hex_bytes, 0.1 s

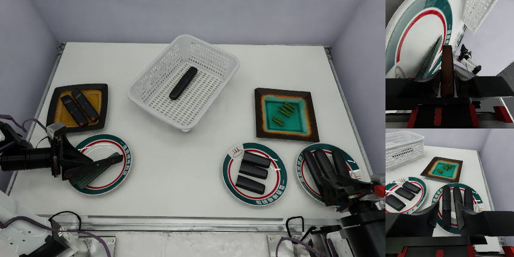R 389 616 177, -16 17 97, 99 0 16, 43. L -296 635 220, 89 39 24, 30 -89 36, 35. Camera 707, 1 88 47, 100 -1 0

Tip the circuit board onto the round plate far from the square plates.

8008008008008008008227FC81780681F82A712FFF
